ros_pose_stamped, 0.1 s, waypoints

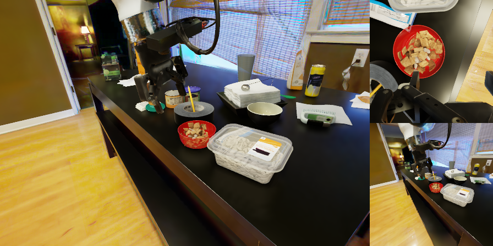R 573 238 152, -13 -22 -97, -20 96 -19, 88. Camera 168 504 339, 72 -53 -45, -62 -78 -5
pose: {position: {x: 0.5725, y: 0.2381, z: 0.1516}, orientation: {x: 0.092, y: -0.988, z: 0.105, w: 0.073}}
gripper: {position: 0.0877}

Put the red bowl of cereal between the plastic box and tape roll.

finished: true
